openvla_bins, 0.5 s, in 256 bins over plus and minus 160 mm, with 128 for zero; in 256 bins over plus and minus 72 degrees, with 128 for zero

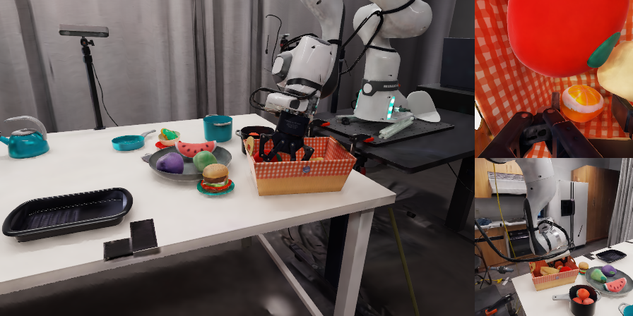R 101 45 806, -26 94 20, 96 27 2, 55. Camera 392, 0 -93 -38

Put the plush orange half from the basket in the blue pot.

128 128 128 128 128 128 42
